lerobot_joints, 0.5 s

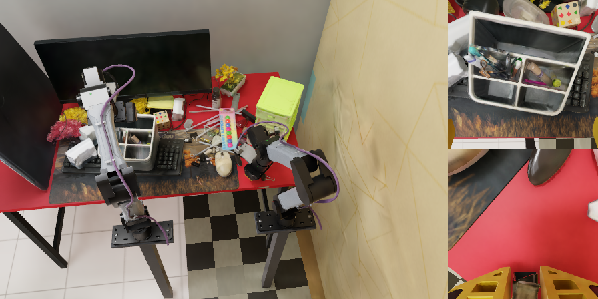R joints 20 68 30 -37 -7 -23, 192 -161 27, 20 20 -96, 69 -73 -1, 16. L joints 13 78 98 -84 7 10, 276 293 304, 46 -1 -89, 1 -100 2, 93. Camera -558 24 1265, 57 -6 -82, -10 -99 0
{"right_j1.pos": 19.6, "right_j2.pos": 67.7, "right_j3.pos": 29.6, "right_j4.pos": -36.8, "right_j5.pos": -7.1, "right_j6.pos": -22.9, "right_grip.pos": 17, "left_j1.pos": 13.2, "left_j2.pos": 77.6, "left_j3.pos": 97.9, "left_j4.pos": -83.6, "left_j5.pos": 7.0, "left_j6.pos": 10.4, "left_grip.pos": 100}

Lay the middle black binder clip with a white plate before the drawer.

{"right_j1.pos": 19.0, "right_j2.pos": 68.9, "right_j3.pos": 26.8, "right_j4.pos": -30.6, "right_j5.pos": -8.3, "right_j6.pos": -24.4, "right_grip.pos": 0, "left_j1.pos": 13.2, "left_j2.pos": 77.6, "left_j3.pos": 97.9, "left_j4.pos": -83.6, "left_j5.pos": 7.0, "left_j6.pos": 10.4, "left_grip.pos": 100}
